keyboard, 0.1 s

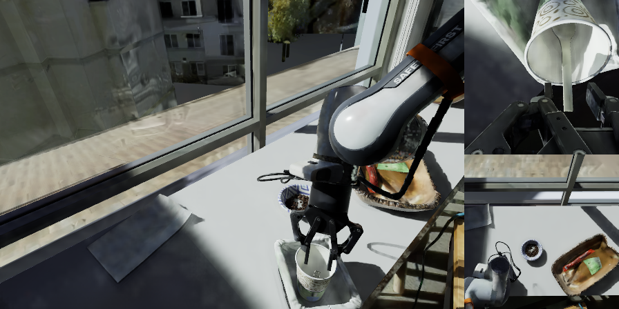R 149 488 327, -18 87 -45, 93 1 -36, 41. Camera 648, -3 55 83, 100 5 0

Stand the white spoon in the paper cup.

> d4 r14 w8 i3 l1 z3
